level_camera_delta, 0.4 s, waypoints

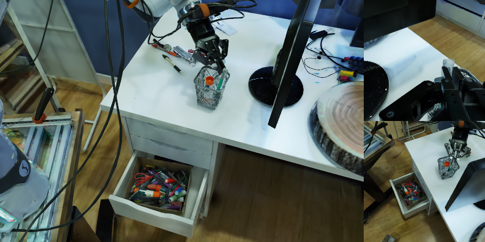R 122 600 691, 45 49 -75, -86 -1 -51, 10. Camera 748, 0 78 63, 100 0 0

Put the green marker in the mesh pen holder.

R498517500500503499490
